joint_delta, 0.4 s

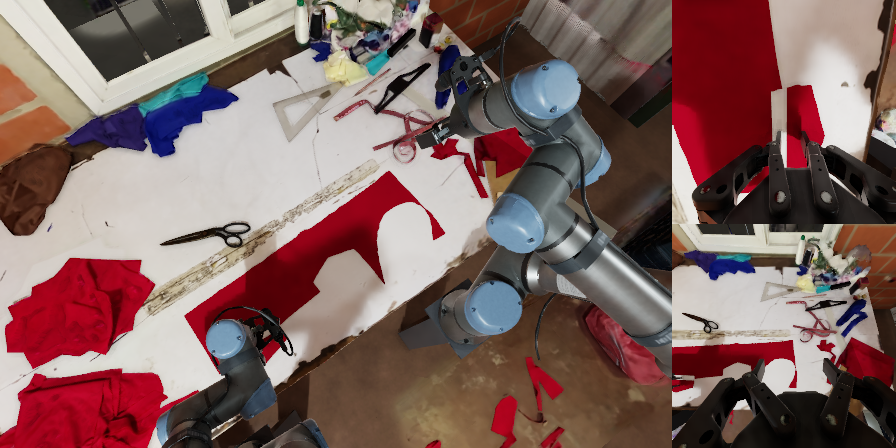R joints -72 -54 -112 -78 81 14, 369 -403 427, 47 -1 -88, 1 -100 2, 88. L joints -95 -82 -151 -37 90 87, 263 188 18, -1 0 -100, -100 4 1, 32. Camera 102 30 1112, 28 -19 -94, -56 -83 0

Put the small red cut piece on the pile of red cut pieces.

L500499500500500500469
